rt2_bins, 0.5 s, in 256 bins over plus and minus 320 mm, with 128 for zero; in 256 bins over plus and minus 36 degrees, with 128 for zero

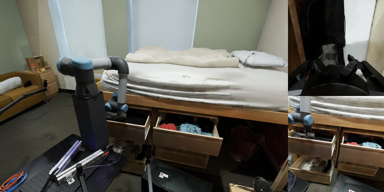R 515 133 -473, 30 7 -95, -93 -22 -30, 85. Camera -632 -750 413, 80 42 -42, 46 -89 0

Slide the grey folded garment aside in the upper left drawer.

0 136 132 112 128 128 124 0
